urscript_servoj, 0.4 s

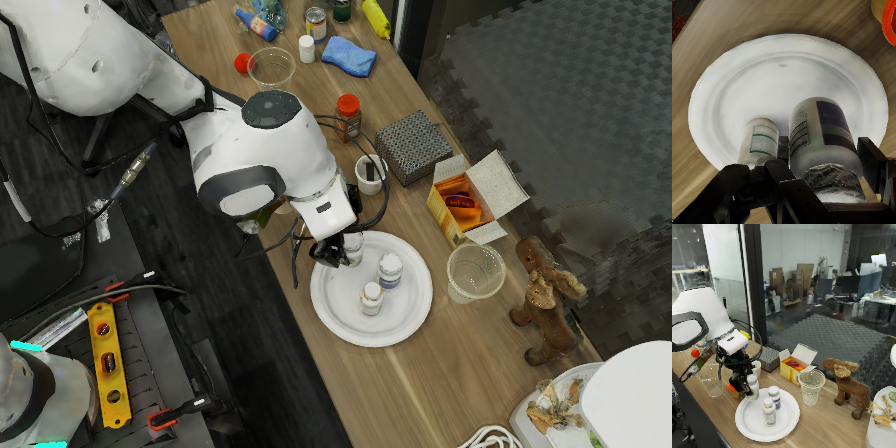R joints 61 36 -46 -137 31 168 39, 532 32 105, 20 -24 -95, 74 67 -1, 47. Camera 364 -270 948, 18 38 -91, 90 -43 0
servoj([1.0612, 0.6318, -0.7997, -2.3917, 0.5435, 2.9311, 0.6721])
rq_move(108)

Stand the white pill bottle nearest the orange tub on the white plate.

servoj([0.8763, 0.7567, -0.6105, -2.3347, 0.6283, 3.0541, 0.6859])
rq_move(233)
